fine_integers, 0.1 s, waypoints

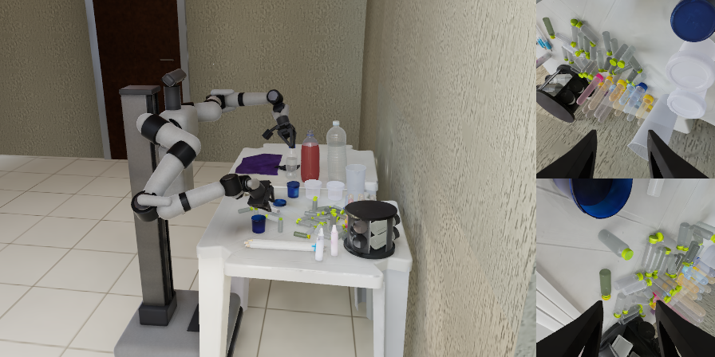R 372 -143 134, 43 49 -76, 22 76 61, 39. L 428 276 249, 35 -52 -78, 25 85 -46, 37. Camera 515 -1759 832, -9 94 -34, 100 9 0
37195,-14296,13441,4930,26063,8427,3885,42825,27640,24898,2123,26135,-7275,3682

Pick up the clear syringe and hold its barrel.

38556,-10615,12636,5467,26439,8024,3647,44757,27460,25969,2409,26338,-6926,3648
